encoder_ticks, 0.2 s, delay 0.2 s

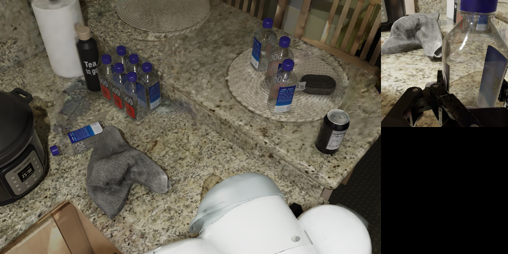R joints -49 56 15 -107 60 101 23, 519 -66 80, 29 94 -16, 96 -29 1, 62. Camera 4 -232 985, 59 32 -74, 48 -88 0
1485,2683,2219,836,2731,3199,2306,62

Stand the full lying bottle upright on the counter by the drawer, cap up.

1487,2684,2218,830,2732,3190,2307,23
